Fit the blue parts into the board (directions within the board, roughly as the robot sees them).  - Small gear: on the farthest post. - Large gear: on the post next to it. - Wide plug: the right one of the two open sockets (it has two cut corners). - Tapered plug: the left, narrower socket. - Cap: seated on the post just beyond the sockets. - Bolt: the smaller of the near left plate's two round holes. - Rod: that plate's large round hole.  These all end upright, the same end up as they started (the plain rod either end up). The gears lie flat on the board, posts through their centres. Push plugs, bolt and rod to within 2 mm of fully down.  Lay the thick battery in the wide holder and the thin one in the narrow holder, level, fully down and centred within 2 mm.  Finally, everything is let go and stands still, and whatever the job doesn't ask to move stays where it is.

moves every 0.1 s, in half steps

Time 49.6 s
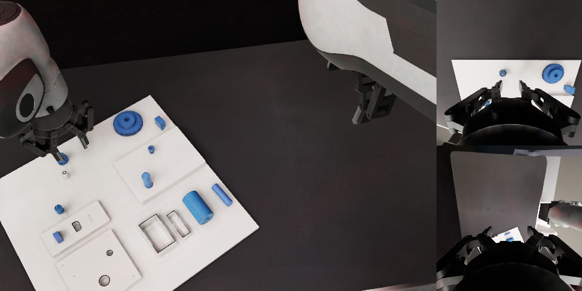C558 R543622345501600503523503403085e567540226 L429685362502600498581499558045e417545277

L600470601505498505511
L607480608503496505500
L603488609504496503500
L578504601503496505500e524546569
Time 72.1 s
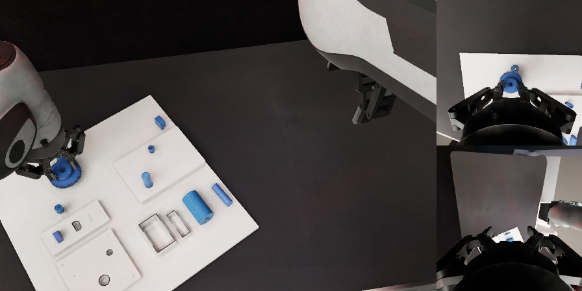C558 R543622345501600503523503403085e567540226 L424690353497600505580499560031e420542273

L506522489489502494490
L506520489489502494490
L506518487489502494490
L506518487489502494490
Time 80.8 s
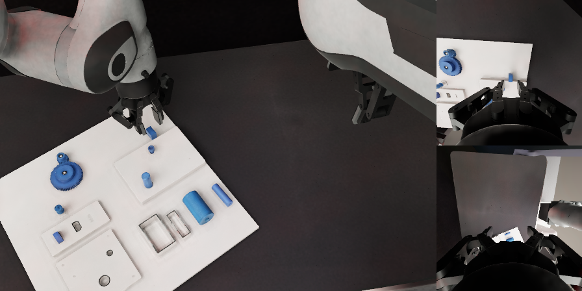C558 R543622345501600503523503403085e567540226 L465684375506600494578499563032e427552289

L495514507503504505500
L493508507503504505500
L493506507503504505500
L493506505503504507500
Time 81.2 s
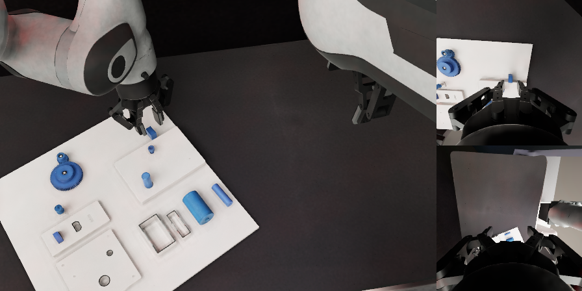C558 R543622345501600503523503403085e567540226 L465685375506600494578499563032e426552290

L495506505501504504500
L497506504
L502504502
L501502504
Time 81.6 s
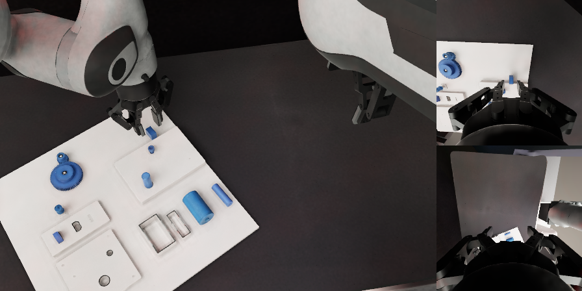C558 R543622345501600503523503403085e567540226 L464685375505600495579500561032e427553290

hold
hold
hold
hold
hold
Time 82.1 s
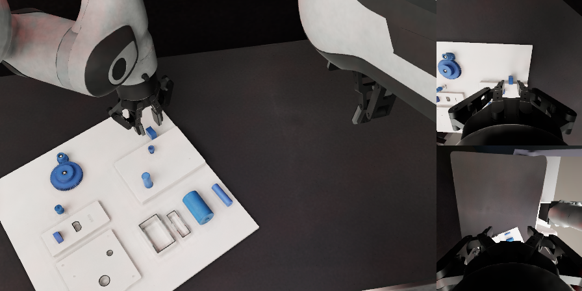C558 R543622345501600503523503403085e567540226 L464685376505600495579500561032e427553290

hold
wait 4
L500510498
L500520498
L500528498
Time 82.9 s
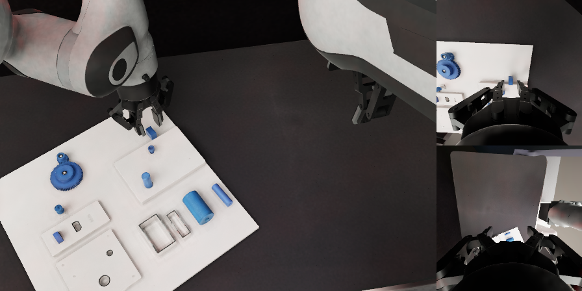C558 R543622345501600503523503403085e567540226 L464687375504600494579500562032e427554291

L500532500
L502528502
L501522504
L501512504
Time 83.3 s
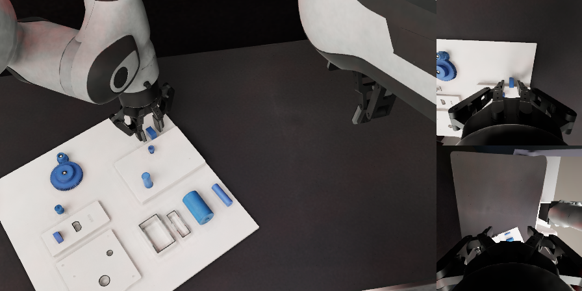C558 R543622345501600503523503403085e567540226 L464691375504600493579500562032e426555293

L501506506
L501500506
L501500504
L499500504
hold
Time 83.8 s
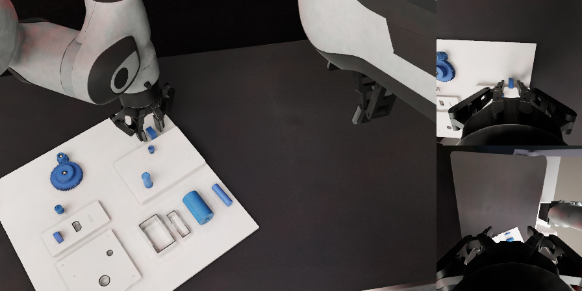C558 R543622345501600503523503403085e567540226 L465691375505600494579500562032e426556294

hold
hold
hold
hold
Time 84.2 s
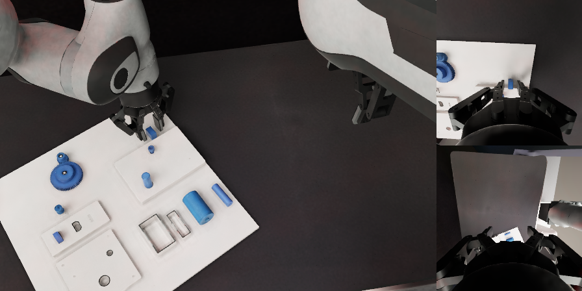C558 R543622345501600503523503403085e567540226 L464691376505600494579500562032e426556294

hold
L500500498500500500468
L500500498500500500468
L500500498500500500472
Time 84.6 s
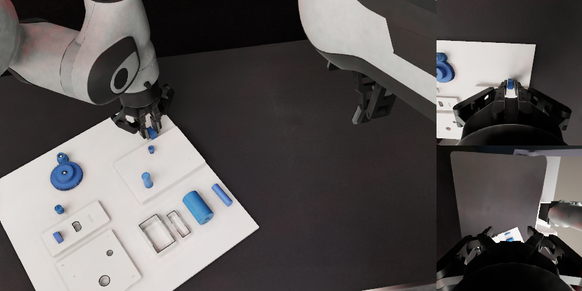C558 R543622345501600503523503403085e567540226 L464691376505600495579500562015e426556294

L500500498500500500481
L500500498500500500489
L500500498500500500489
L500482498500500500489
L500466498
L497442493
L494418487
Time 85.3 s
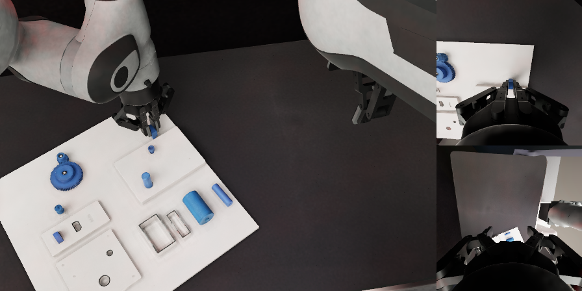C558 R543622345501600503523503403085e567540226 L465689377505600496579499562011e427555292

L480418464
L464428437496500497490
L444450401497502493490
L429470374498504489490
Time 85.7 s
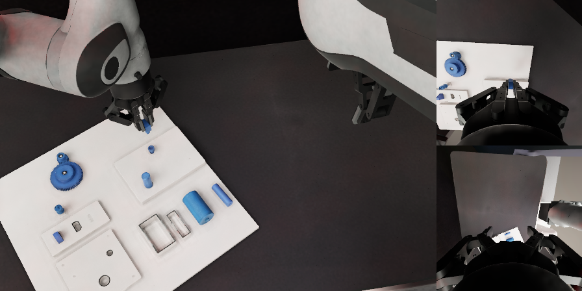C558 R543622345501600503523503403085e567540226 L462681372507600496578497562011e426548285

L414480353500504488490
L405486337502504486490
L400486330504504487490
L396486327506504489490
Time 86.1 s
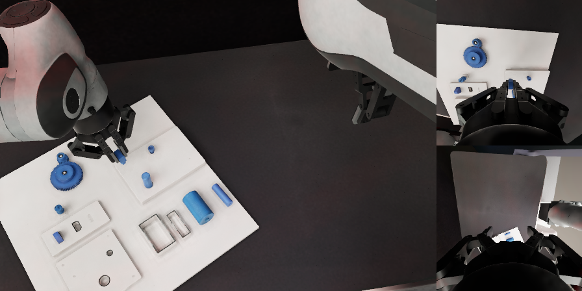C558 R543622345501600503523503403085e567540226 L451681353518598496578488561011e426540271

L402486339505506495490
L409488350506506499490
L424496375506506501490
L438502392506506501490
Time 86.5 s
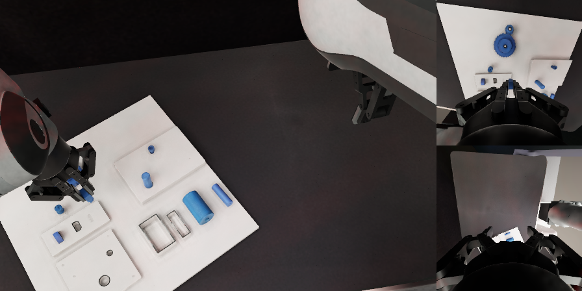C558 R543622345501600503523503403085e567540226 L438681334523597498578483560011e435535258

L457520421
L471538444
L484542467
L495544481
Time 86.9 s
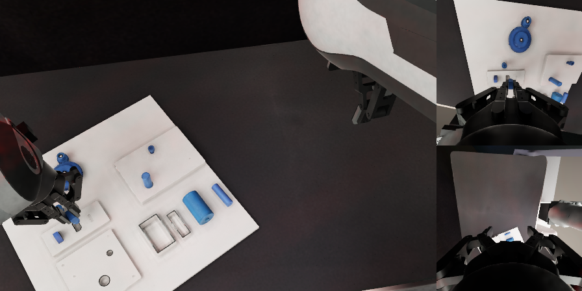C558 R543622345501600503523503403085e567540226 L434684327520598500579484559011e438534255

L500534490
L501524494499502494490
L499516496
L499510496
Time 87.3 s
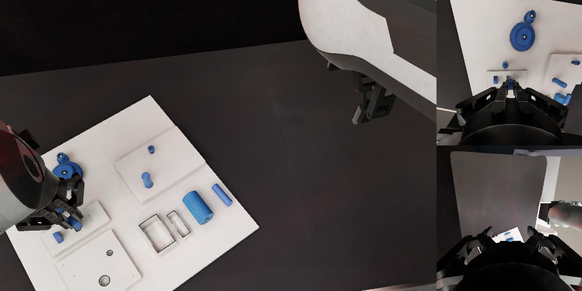C558 R543622345501600503523503403085e567540226 L434687326521598500578483560011e434535258

L496506497
L498504500
L498504500
hold
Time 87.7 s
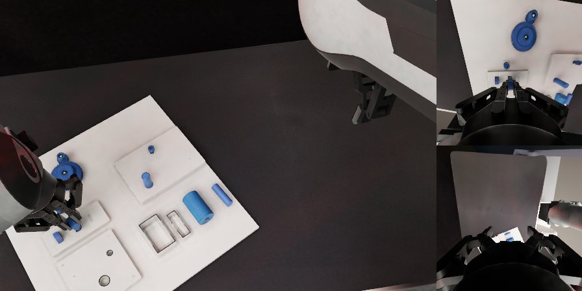C558 R543622345501600503523503403085e567540226 L433688325522598499579483559011e433535259

hold
L504500503
L506498503
L504498501
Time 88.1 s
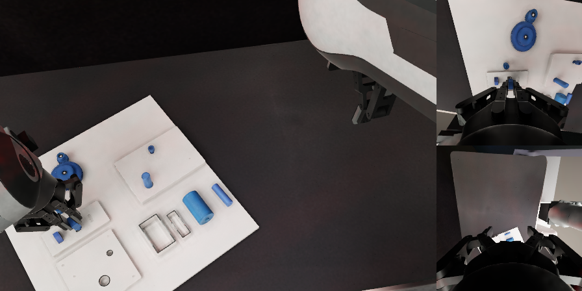C558 R543622345501600503523503403085e567540226 L434688326523597499579482559011e432535259

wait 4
L498504498
L498508500
L498512500
L498514500
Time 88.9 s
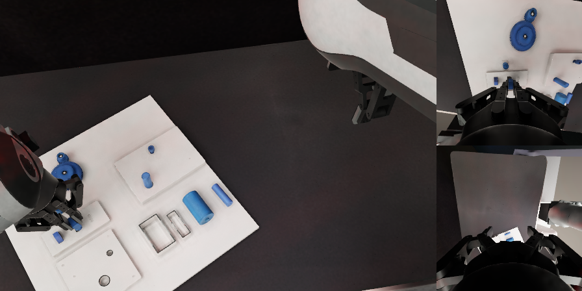C558 R543622345501600503523503403085e567540226 L434688326523597499579482558011e431535260

L498512500
L498508502
L494506501
L491504503
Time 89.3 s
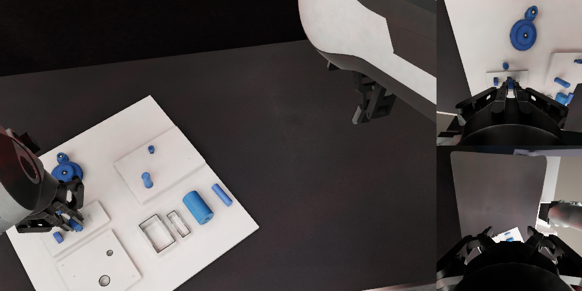C558 R543622345501600503523503403085e567540226 L434689326523597499579482558011e430535260

L487504504
L487504504
L487504504
L489504504
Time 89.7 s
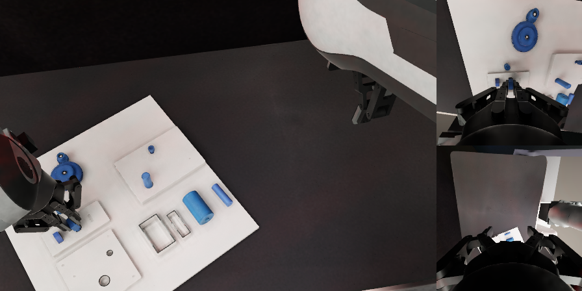C558 R543622345501600503523503403085e567540226 L433689326523597499579482558011e430536260

L491504505
L493504503
L495504503
L495504503
L495504503
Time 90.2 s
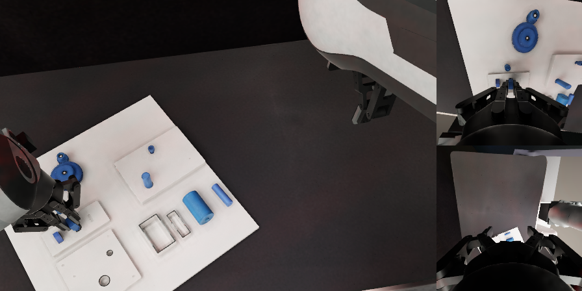C558 R543622345501600503523503403085e567540226 L432689326523597499579482558011e430536261

L496504501
L496504501
L496502501
L496500501
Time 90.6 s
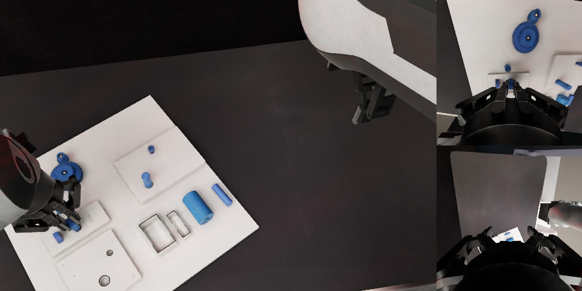C558 R543622345501600503523503403085e567540226 L432690326524597499579482559011e429536261

L496500501
L496500501
L496498501
L496498501
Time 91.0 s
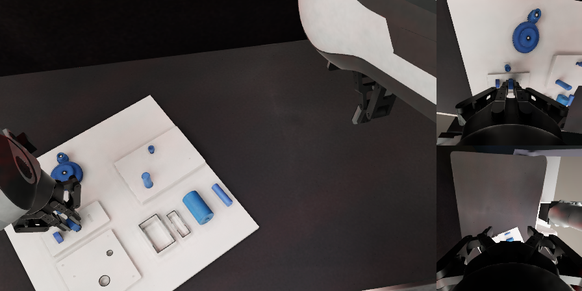C558 R543622345501600503523503403085e567540226 L432690326523597499579482559011e429536261

L502500500499500508490
L510500500498500514490
L511500498497500518490
L513500498497500520490
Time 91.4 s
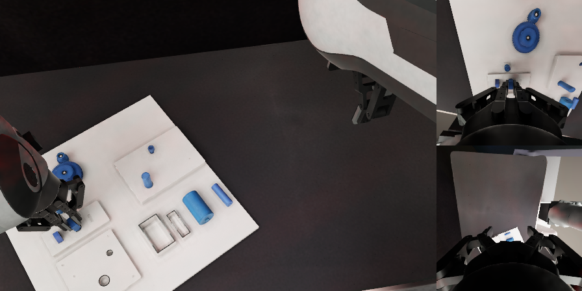C558 R543622345501600503523503403085e567540226 L433690326517598497580488559011e429536262

L513500496497500520490
L513502496495500519490
L513502494495500517490
L513504494495500515490
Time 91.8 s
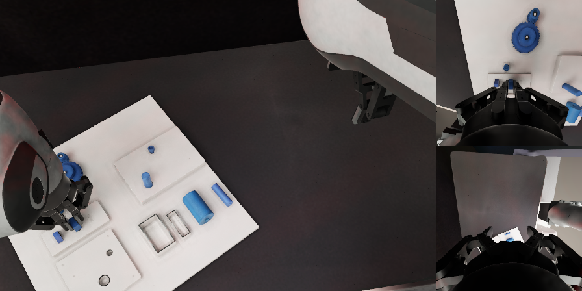C558 R543622345501600503523503403085e567540226 L433691326508600496581496559011e430536262

L511506494496498510490
L512510492
L512508492
L510506492
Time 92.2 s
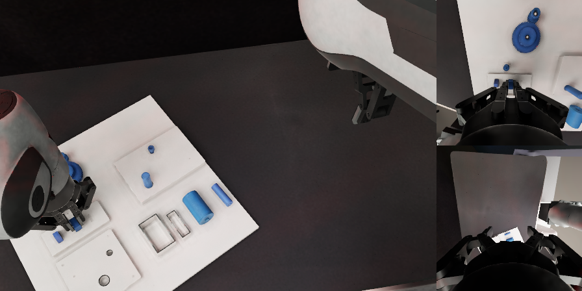C558 R543622345501600503523503403085e567540226 L433692326504600496580499560011e430536263

L510504492
L510502492
L510502492
L510502492
L510502492
L510502492
L510502492
L510502492
L509502494
L509502494
L509502494
L507502495496502499514
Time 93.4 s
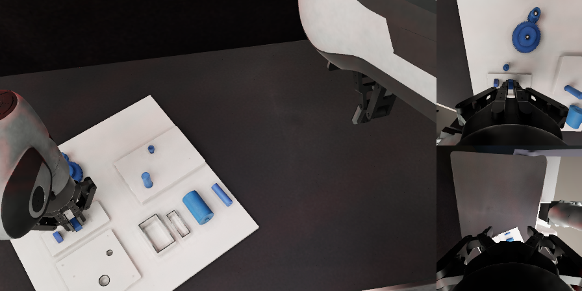C558 R543622345501600503523503403085e567540226 L434692326504600496580499560011e429536263

L505500497496502499514
L505500497496502499514
L500498498496500499505
L496480497
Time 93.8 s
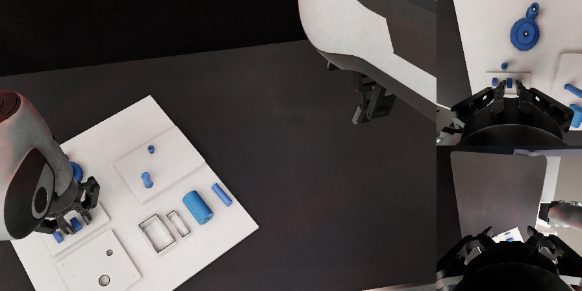C558 R543622345501600503523503403085e567540226 L435692326505600495581499559025e430536263

L496464497
L498438500
L495414503
L500412520499504504507
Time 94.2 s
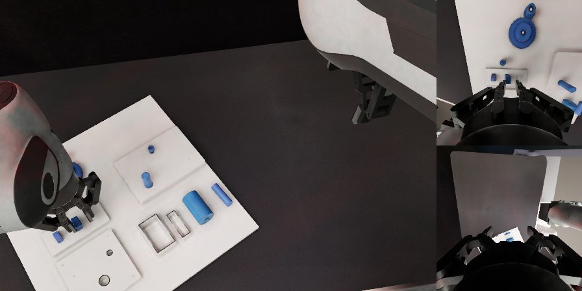C558 R543622345501600503523503403085e567540226 L437687326507600494579498561027e434535260

L512420535497504504507
L535442557494504499500
L554464574491502494500
L574480598487500492500
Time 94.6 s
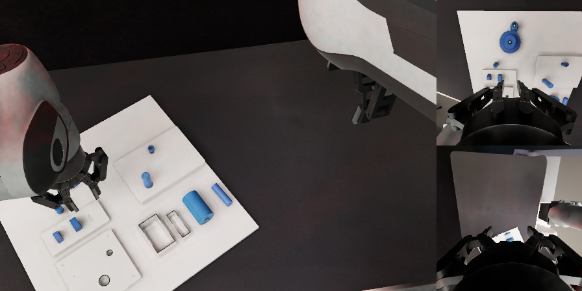C558 R543622345501600503523503403085e567540226 L441679334505600493581500559032e438534257

L589492617484500489500
L597500629482500485500
L600504635481498482500
L586508623483498483500
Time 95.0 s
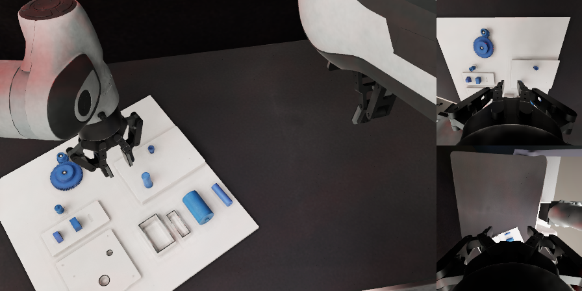C558 R543622345501600503523503403085e567540226 L456678350509599488581500559032e430539269

L570510612482498485500
L549522590486498489500
L536532575487500494500
L519536552490500496500
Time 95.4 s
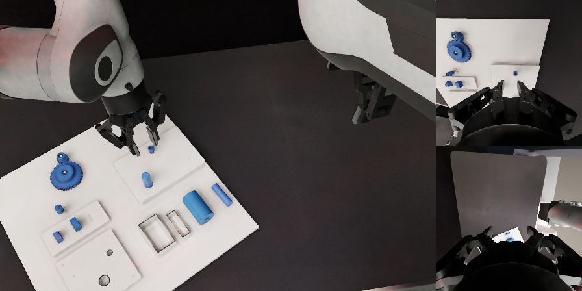C558 R543622345501600503523503403085e567540226 L465681361514598483581499559032e424547283

L508534536492500497500
L498520524
L491504519e502512514
L489492518e505502505
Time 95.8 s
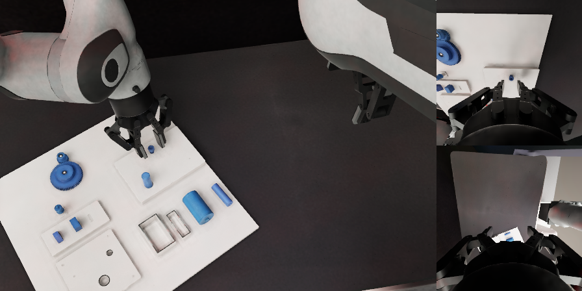C558 R543622345501600503523503403085e567540226 L466687363515597480580499560032e423552289

L489484516
L493482515
L492482513
L492484511
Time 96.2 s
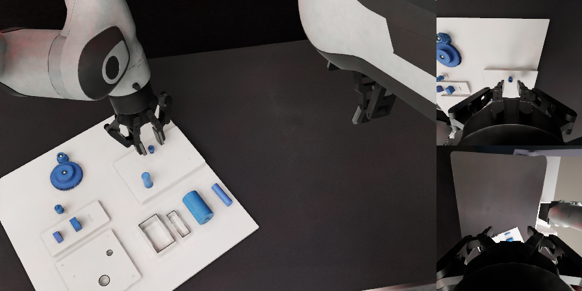C558 R543622345501600503523503403085e567540226 L466686365515597481580500560032e423552289

L493486505
L496490499
L499494496
L499496496
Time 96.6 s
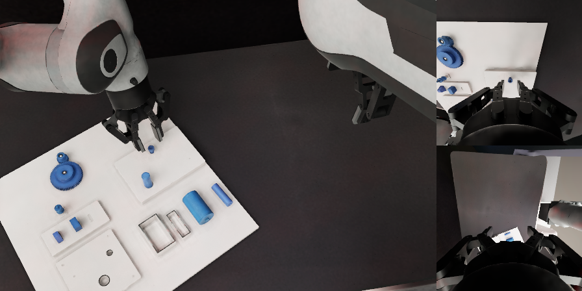C558 R543622345501600503523503403085e567540226 L465685366515597480580500559032e423552289

L499498496
L499498496
L499498496
L499498496
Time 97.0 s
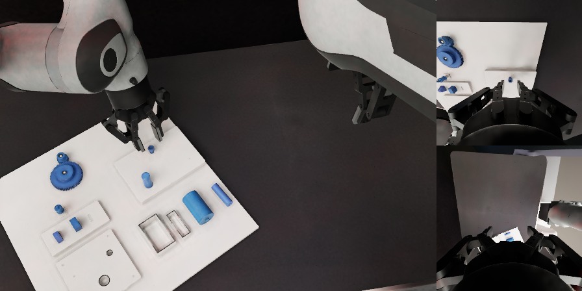C558 R543622345501600503523503403085e567540226 L465685366515597480581500559032e424552289

L499500496
L499500496
L499502496
L499502496
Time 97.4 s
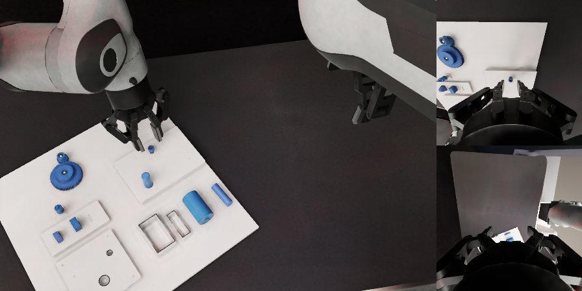C558 R543622345501600503523503403085e567540226 L465685365515597480581500559032e424552288

hold
hold
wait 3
L501510504
L501520504
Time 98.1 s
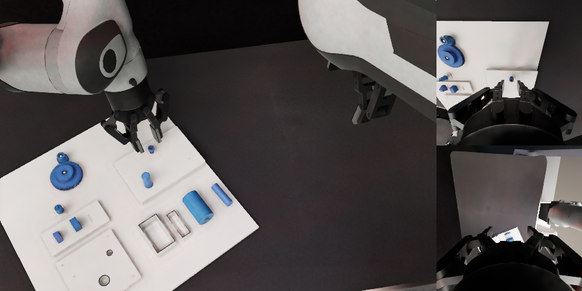C558 R543622345501600503523503403085e567540226 L465685365515597480581500559032e424552288

L503528505
L505532505
L507534507
L508534510
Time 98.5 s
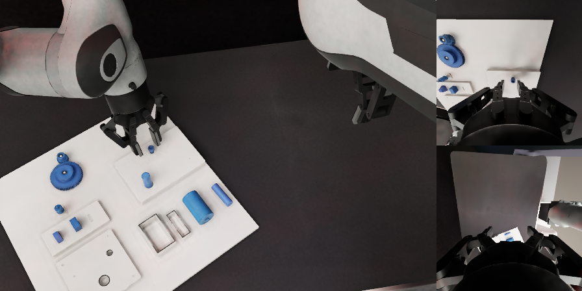C558 R543622345501600503523503403085e567540226 L464686364514597479581501559032e424552289

L508530512
L506524513
L506520513
L506518513
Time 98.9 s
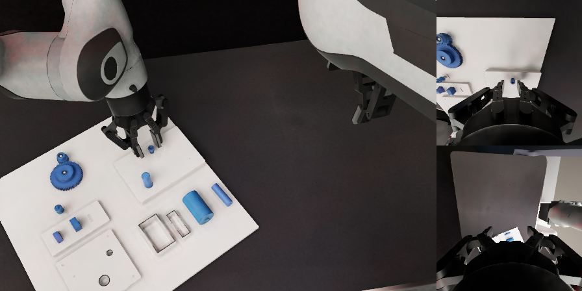C558 R543622345501600503523503403085e567540226 L465688364515597480580500560032e424553290

L504516513
L504514511
L503508509
L501502508
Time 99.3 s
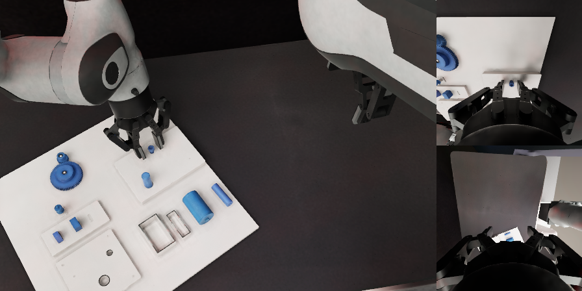C558 R543622345501600503523503403085e567540226 L465690365515597480581499559032e423554291

L501498506
L499496504
L500496500
L500496498
